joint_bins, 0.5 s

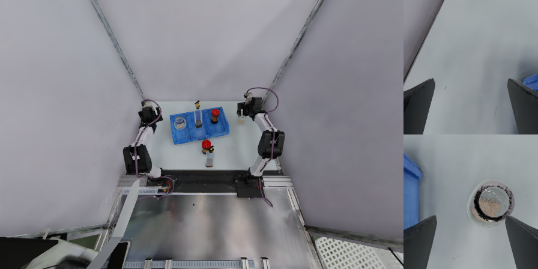R joints -3 102 81 -16 -12 -8, 499 -299 180, 79 16 -59, 21 -98 0, 84. L joints 7 84 59 -3 -12 -5, 427 396 193, 83 31 -46, 35 -94 -1, 87. Camera -196 20 977, 52 1 -86, 1 -100 0

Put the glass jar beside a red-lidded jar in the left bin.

119 136 133 129 122 123 247 128 128 128 128 128 128 255
